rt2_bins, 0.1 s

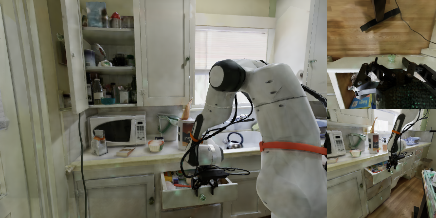R 393 -115 -139, -6 3 -100, 42 91 0, 88. Camera -74 435 435, 85 -52 -11, -52 -85 -1

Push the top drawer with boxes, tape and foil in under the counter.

0 128 128 128 128 128 128 0
